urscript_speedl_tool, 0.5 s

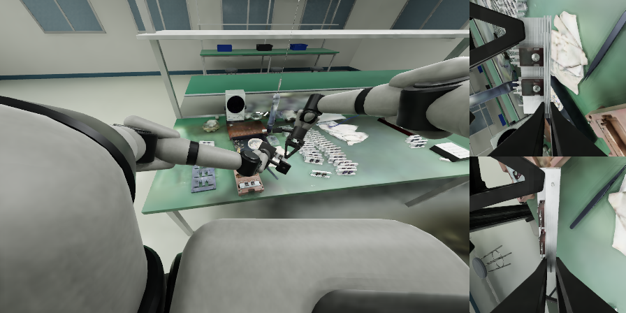R 240 430 422, -35 82 -45, 33 56 76, 9. L 158 432 432, 46 59 67, -42 80 -42, 5. Base. Camera 567, 0 72 70, 100 0 0

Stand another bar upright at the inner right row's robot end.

speedl(in_tool([-0.003, 0.002, 0.001, -0.01, -0.01, 0.01]), a=5) # right
rq_move(255) # right
speedl(in_tool([-0.001, -0.007, 0.000, 0.01, 0.00, 0.00]), a=5) # left
rq_move(199) # left
set_base([0.000, 0.000, 0.000])
